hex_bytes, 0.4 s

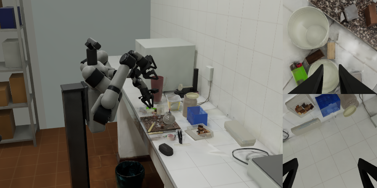R 78 431 1521, 70 63 33, -6 -41 91, 89. L 66 763 1841, 38 87 -31, -65 1 -76, 23. Camera 814, 0 34 94, 100 0 0

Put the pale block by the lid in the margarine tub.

8008008008008008000327E980D8B58077FA7FCC10
